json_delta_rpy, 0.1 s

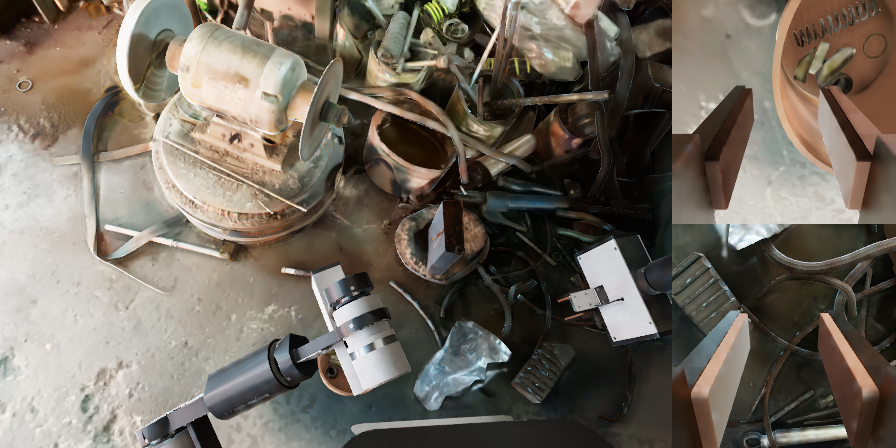R 354 -233 222, -1 12 -99, 99 17 1, 28. L 343 152 157, 0 -1 -100, -94 -33 0, 27. Camera 222 201 950, 37 -6 -93, -5 -100 5

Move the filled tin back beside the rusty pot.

{"right": {"grip": 0.35}, "left": {"position": {"x": 1.1, "y": 0.5, "z": -0.5}, "rotation": {"roll": 0.4, "pitch": 0.2, "yaw": 3.4}, "grip": 0.34}}
